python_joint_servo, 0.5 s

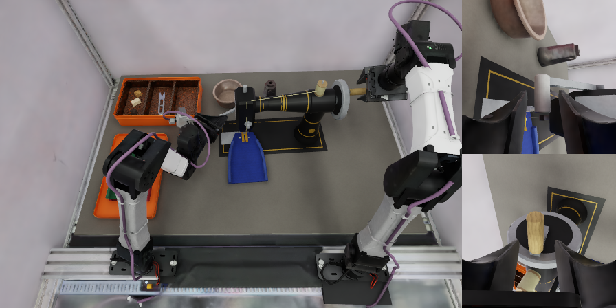R joints -8 109 120 -72 3 80, 452 -340 255, 46 -11 -88, -89 -5 -46, 44. L joints -22 119 46 65 -3 -71, 470 87 82, 93 -33 -16, 3 -36 93, 38. Camera -100 10 858, 49 4 -87, 2 -100 -4
right.servo_j([-0.138, 1.896, 2.100, -1.258, 0.049, 1.393])
right.gripper.move(0.044)
left.servo_j([-0.391, 2.080, 0.802, 1.132, -0.046, -1.235])
left.gripper.move(0.038)

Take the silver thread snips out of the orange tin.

right.servo_j([-0.134, 1.871, 2.180, -1.368, 0.050, 1.394])
